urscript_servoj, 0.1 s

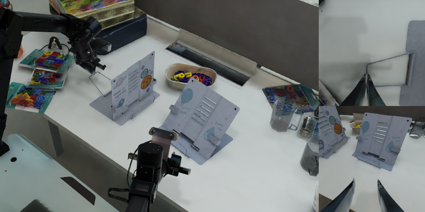R joints 29 33 16 -8 8 3, 249 -193 124, 85 30 -43, 33 -94 0, 39. L joints 1 116 88 -46 0 2, 439 294 42, 25 -1 -97, -4 -100 0, 3. Camera -370 -648 1054, 57 44 -70, 62 -79 1
servoj([0.4977, 0.5695, 0.2779, -0.1359, 0.1393, 0.0599]) # right
rq_move(143) # right
servoj([0.0205, 2.0243, 1.5371, -0.8110, -0.0021, 0.0343]) # left
rq_move(247) # left

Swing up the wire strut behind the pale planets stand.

rq_move(139) # right
servoj([-0.0046, 1.9827, 1.5898, -0.8846, -0.0041, 0.0121]) # left
rq_move(255) # left
